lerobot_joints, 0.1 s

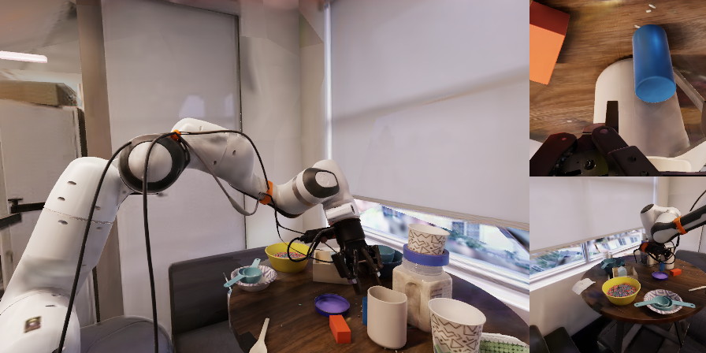R joints 16 22 -18 -91 -25 110 99, 662 -109 87, -1 -48 -87, 100 0 -1, 57. Camera 172 -554 407, 43 90 -7, 90 -44 -2
{"j1.pos": 15.5, "j2.pos": 22.3, "j3.pos": -17.7, "j4.pos": -90.9, "j5.pos": -25.0, "j6.pos": 109.6, "j7.pos": 99.0, "grip.pos": 66}

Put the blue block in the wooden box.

{"j1.pos": 15.4, "j2.pos": 21.3, "j3.pos": -17.6, "j4.pos": -92.2, "j5.pos": -24.5, "j6.pos": 110.6, "j7.pos": 98.8, "grip.pos": 67}
